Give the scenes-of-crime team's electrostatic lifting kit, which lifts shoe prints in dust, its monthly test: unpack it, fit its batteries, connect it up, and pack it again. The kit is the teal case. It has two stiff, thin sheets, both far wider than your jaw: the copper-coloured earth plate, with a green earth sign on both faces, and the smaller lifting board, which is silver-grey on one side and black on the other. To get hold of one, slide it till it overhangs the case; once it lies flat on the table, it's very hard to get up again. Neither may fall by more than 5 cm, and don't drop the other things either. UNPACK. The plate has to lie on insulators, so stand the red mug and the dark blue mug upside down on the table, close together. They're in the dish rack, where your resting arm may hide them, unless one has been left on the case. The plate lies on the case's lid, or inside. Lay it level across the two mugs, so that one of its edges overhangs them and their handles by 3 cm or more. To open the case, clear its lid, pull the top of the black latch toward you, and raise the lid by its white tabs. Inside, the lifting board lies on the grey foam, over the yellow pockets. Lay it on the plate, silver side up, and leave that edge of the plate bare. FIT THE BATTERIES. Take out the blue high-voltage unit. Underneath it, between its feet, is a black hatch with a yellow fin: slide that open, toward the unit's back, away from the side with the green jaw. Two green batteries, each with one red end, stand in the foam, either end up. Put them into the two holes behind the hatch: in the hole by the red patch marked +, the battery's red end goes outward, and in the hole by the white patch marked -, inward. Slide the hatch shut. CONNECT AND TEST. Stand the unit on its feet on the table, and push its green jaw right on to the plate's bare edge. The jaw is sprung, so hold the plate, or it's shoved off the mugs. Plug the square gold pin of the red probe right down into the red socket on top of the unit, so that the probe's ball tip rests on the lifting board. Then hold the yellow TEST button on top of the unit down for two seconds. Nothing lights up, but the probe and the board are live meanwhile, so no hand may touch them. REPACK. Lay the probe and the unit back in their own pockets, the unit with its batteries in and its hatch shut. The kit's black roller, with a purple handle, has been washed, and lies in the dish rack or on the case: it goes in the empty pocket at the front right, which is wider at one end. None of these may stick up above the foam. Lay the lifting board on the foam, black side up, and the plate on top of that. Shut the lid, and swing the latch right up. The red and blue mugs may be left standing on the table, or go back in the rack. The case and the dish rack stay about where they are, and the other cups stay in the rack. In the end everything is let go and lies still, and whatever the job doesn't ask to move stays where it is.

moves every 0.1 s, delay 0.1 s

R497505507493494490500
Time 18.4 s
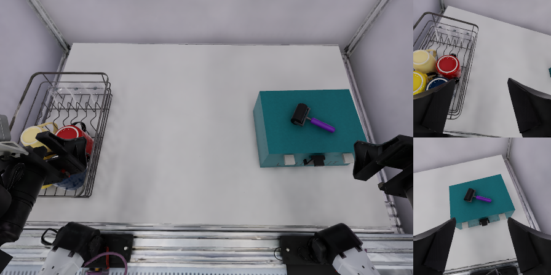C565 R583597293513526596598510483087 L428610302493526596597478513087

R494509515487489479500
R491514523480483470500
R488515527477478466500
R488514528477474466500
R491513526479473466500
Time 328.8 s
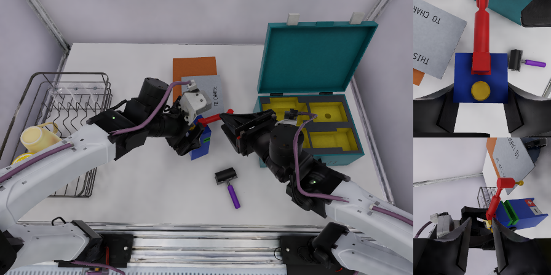C565 R514627324456528586514596476034 L496647323570564533548493413060

L505487512506499497490
L504490508504500498490
L503493504502500498490
L501497501
hold
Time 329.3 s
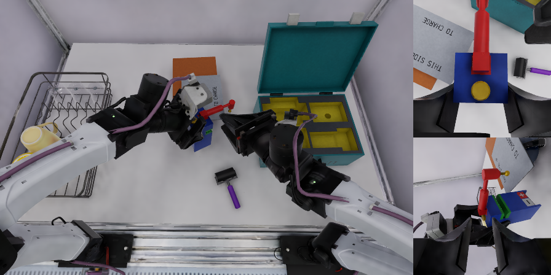C565 R514627324456528585514596475034 L498643327571559539550498413060

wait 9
R498503509499501504500
R496506516499501507500
R495506516499501507500
R493503516499500508500
R492496513501500508500
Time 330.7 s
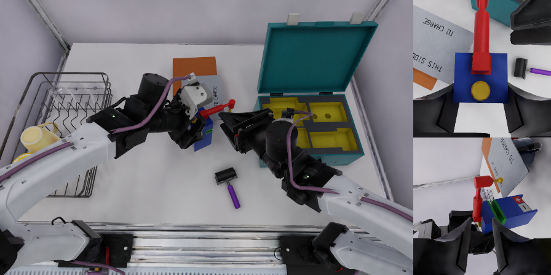C565 R514631327457530585514595473034 L498643327571559539550498413060

R491493513501499508500
R493492511501500508500
R493489510502500507500
R492486511503500507500
R491486512503500507500
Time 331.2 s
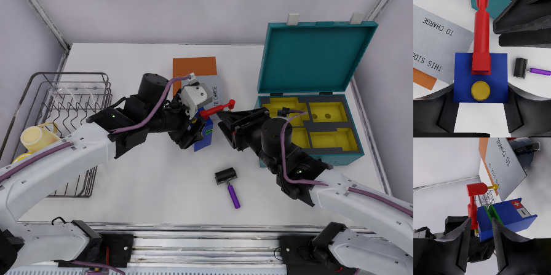C565 R512634330457531585512595472034 L498643327571560539550497413060

R491486514503500507500
R491483513503500507500
R493481511503500507500
R494481510503500506500
R495482509503501506500 L502499498
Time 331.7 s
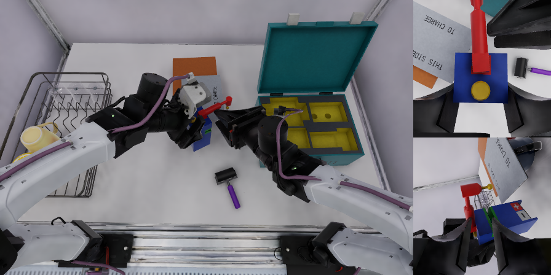C565 R511636332456531584512595471034 L497644327570560539551497414060

R495481509503501506500 L502499498
R495481509503501506500 L502499498
R495481508503501506500 L502499498
R496481508503501506500 L502499498
R497482506503501506500 L503499497
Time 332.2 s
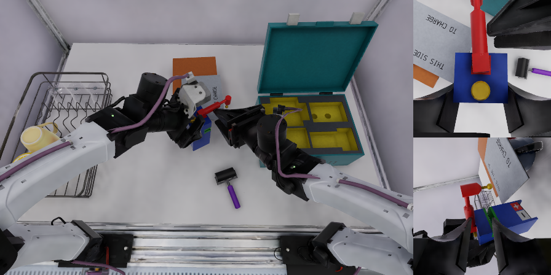C565 R510636332456531584512595471034 L496643328569560540552498415060

R497483505503500505500 L503500495
R498486503503500505500 L503502493499503500490
R498488502503500504500 L502503493498503500490
R499491502503501503500 L502503493498503501490
R501504498 L499503497
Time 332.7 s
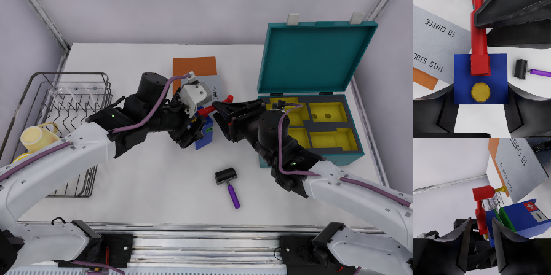C565 R509630334455526585506596474034 L498643328571559539550497414060

R503513497498500497500 L494502505
R503512497498500497500 L494502505501497501490
R503512497498500497500 L494502504
R502512497498500497500 L494502504
R502512497498500497500 L495502504
R502511497498500497500 L496502503
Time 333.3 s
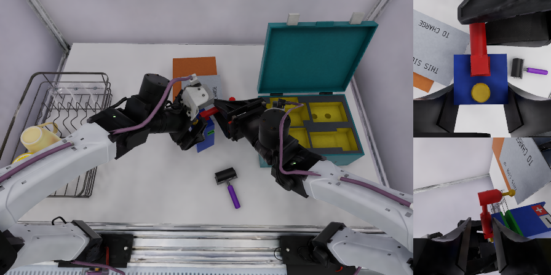C565 R509628335454524586504597476034 L499643326572559536548496412060

R502509498498500497500 L497501503
R501507498498500497500 L497501503
R501506499 L498500504
R501506498 L498498504
R501504499 L499497505
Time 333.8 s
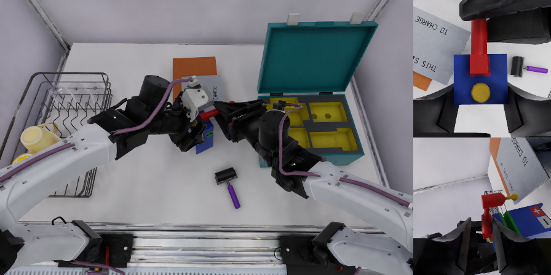C565 R510630334455525586505597475034 L498644325571560536548496412060

R501503499 L500496504
R501503499 L501496504
L501496503
L501496502
L501497501
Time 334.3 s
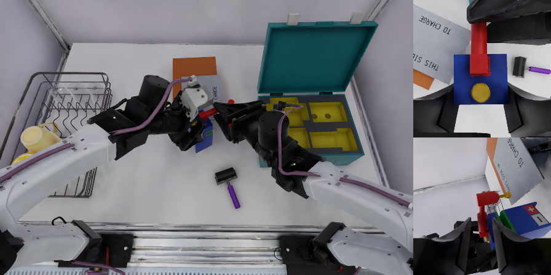C565 R510631334455527585507596473034 L498644326571560538549497413060

L501498501
R500498500
R500498500
R500498500
R499498500
R499498500
R499498500501500501473
R500498500501500501473
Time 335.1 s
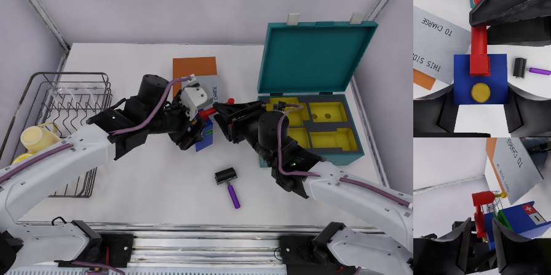C565 R510632334456527585507596473030 L498643326571559538549498413060

R500498500501500501482
R500500500500500500492
R500500500500500500492
R500500500500500500492
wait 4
R501495500501500501490
R501489500502500502490
R501484500503500503490
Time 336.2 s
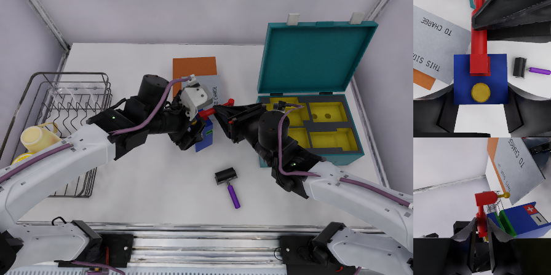C565 R510631334455526586507596474017 L498643326571559538549497413060

R500479499504500504490
R500474500505500505490
R500469500506500507490
R499471501506500507490 L498502501
R498472501505499507490 L497503501
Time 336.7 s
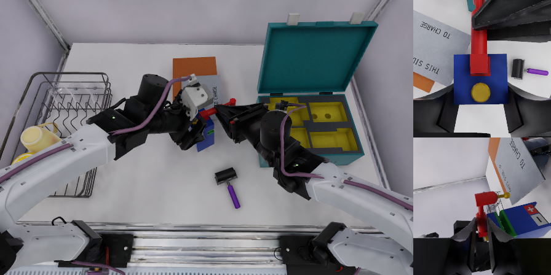C565 R511630334456526586508597475017 L499642326573558537548497412060

R497473501505499507490 L496504501499499502490
R497473501505499507490 L496504501
R497474501505499507490 L497504500
R497474501505499507490 L497504500
R497475502505499507490 L497504500
R497476502504499507490 L496505500498499502490
R496478502504499506490 L496507499498498503490
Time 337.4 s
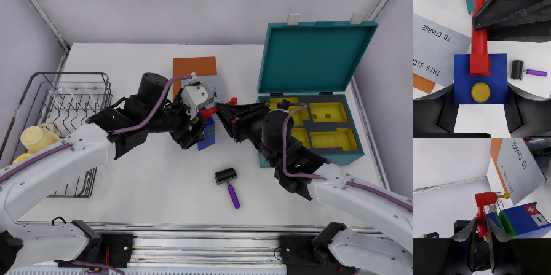C565 R511628334457525587508597476017 L499641326573557537547497412060

R496479501504499506490 L495508499498498503490
R495481501504499506490 L495509498498498503490
R495481501504499506490 L495509498498499503490
R496482501504499506490 L495509498498499503490
R496482501504499506490 L495509498498499503490
R496482501504499506490 L495509498498499503490
R496482501504499506490 L495509498498499503490
R497483502503500505490 L496509498498499503490
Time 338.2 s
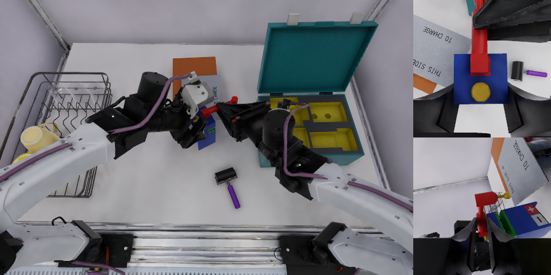C565 R512628334457525587507597476017 L500641327574556538547497412060

R497483502503500505490 L496509498498499503490
R498484502503500505490 L496509498497499503490
R498485502503500505490 L496509498497499503490
R498485501504500505490 L496509498497499503490
R498485501504500505490 L496509497497499503490
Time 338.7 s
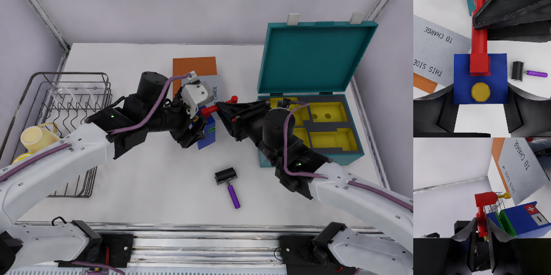C565 R512627334457525587507597476017 L500640327573556538547498412060

R498485501504500505490 L496509498497499503490
R498485501504500505490 L496509498497499503490
R498485501504500505490 L496509497497499503490
R498485501504500505490 L496509497497499502490
R498485502504500505490 L496509498497499503490
R498486501504500504490 L496509498497499502490
R498485501504500504490 L496509497497499502490
R498486502506500502490 L496510497497499504490
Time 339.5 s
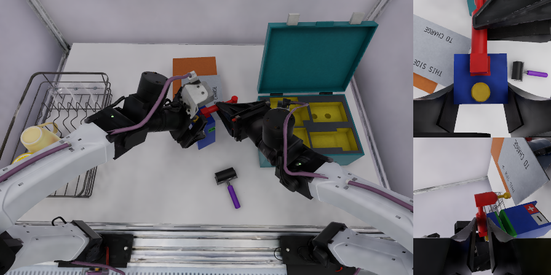C565 R512628334457525586507597475017 L499640327573556538547498412060

R498487502508500500490 L496511497496499505490
R498487502510500498490 L496511497496499505490
R498488502511501496490 L496511497496499505490
R498489502511501496490 L496512497496499504490
R498490502510501496490 L496512497496499504490
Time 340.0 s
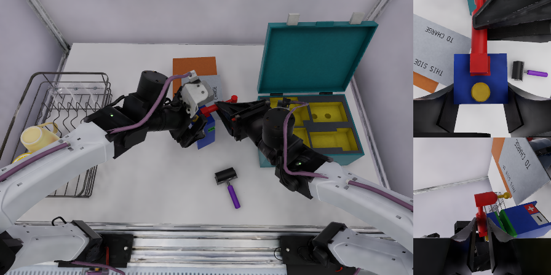C565 R511627334457525587507597475017 L499640327573557538548498412060

R499487502510500497490 L497513497496499504490
R499485502511500498490 L497515497496500504490
R499483502511500498490 L497516497496500504490
R499480502512500499490 L497517497495499504490
R499480502512500499490 L497516497495500504490
R499480502511500499490 L497516497495499504490
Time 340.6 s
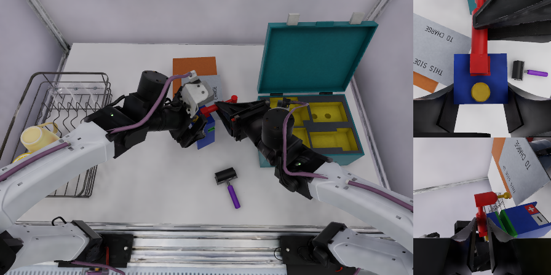C565 R511627334457525587507597476017 L499640327573557538548498412060

R499480502511500499490 L497515497496499504490
R503511500505501490490 L504501496
R503530501500502488490 L510492493500505495490
R503530501500502488490 L510492493500505495490
R503529501500502488490 L509492493500504495490
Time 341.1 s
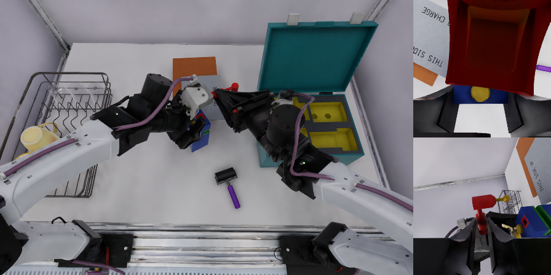C565 R510614335455511588498599486017 L496646328566564539552499415060

R503529501500502488490 L508493494500504496490
R503529501499501489490 L507493495500503496490
R502528502498501490490 L506492497500503496490
R502527502496501490490 L506492497501503496490
R502526501495501491490 L506491499502503496490
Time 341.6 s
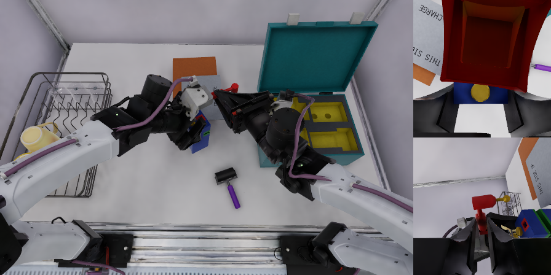C565 R510615335455508589500600491017 L496647327566565538552497414060

R503525501494501492490 L506490500502502497490
R503523501494501493490 L506489502503502497490
R503522500494501494490 L505488504504501497490
R503522500494501494490 L505488504504501497490
R503521500494501495490 L505488505504501497490
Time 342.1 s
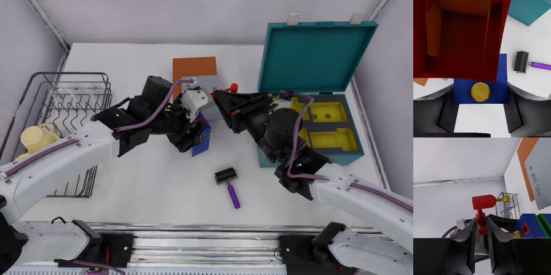C565 R510616335456508589502600492017 L496648325567565535550495414060

R502520500494500495490 L504489505504500497490
R502516500495500496490 L504489506504500497490
R501510500497500497490 L504490506504500498490
R500504499 L504492506503500498490
L503494505503500499490
